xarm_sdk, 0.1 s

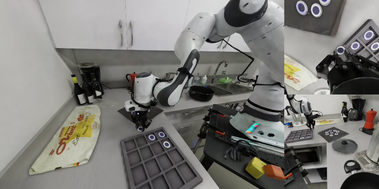R 520 332 58, 3 1 -100, -99 -10 -3, 35. Camera 299 654 498, 49 -74 -46, -83 -56 2
arm.set_servo_cartesian([520.0, 332.0, 58.2, -178.3, 0.4, -84.0])
arm.set_gripper_position(341)

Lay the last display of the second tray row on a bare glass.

arm.set_servo_cartesian([539.4, 242.8, 73.5, -179.9, -0.2, -100.0])
arm.set_gripper_position(0)
